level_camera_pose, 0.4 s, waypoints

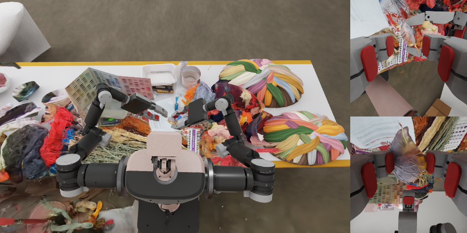R 3 1237 600, -70 71 1, -2 -1 -100, 56. L -70 1164 601, 69 72 -1, 72 -69 -2, 60. Camera 1473, 1 89 46, 100 -1 0
R501809400430571501498499400056 L483791400569572499572431498060

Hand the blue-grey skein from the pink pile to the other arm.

R501809400430571501498499400055 L484791400570572499572430498060
